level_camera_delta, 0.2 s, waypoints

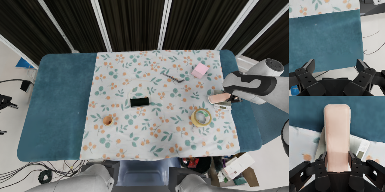R 509 780 308, 0 100 0, 20 0 -98, 41. L -494 530 109, 0 100 0, -13 0 -99, 85. Camera 836, 2 93 36, 100 -2 0

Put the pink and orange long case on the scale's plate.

R499501501501500500460 L501500500
